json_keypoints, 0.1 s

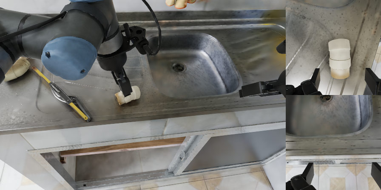R 371 -388 252, 48 2 -87, -1 -100 -3, 87. L 485 -29 190, 6 -20 -98, -96 -29 0, 71. Camera 90 1 663, 59 -15 -79, -15 -99 7
{"right": {"points": [312.7, -390.3, 357.2, 371.2, -334.0, 253.8, 370.5, -441.4, 250.7]}, "left": {"points": [477.8, -5.1, 307.6, 441.2, -42.5, 190.3, 528.5, -15.7, 190.1]}}

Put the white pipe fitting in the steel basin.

{"left": {"points": [478.1, -6.2, 306.1, 442.1, -44.0, 188.7, 529.3, -16.3, 188.8]}}
